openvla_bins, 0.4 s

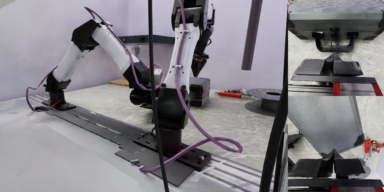R 232 -103 871, -21 79 58, 81 -19 55, 0. L 60 36 822, 46 -1 89, 88 12 -46, 0. Camera 264, -1 -97 -26

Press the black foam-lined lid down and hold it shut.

128 138 130 127 129 128 2 128 128 128 128 128 128 0
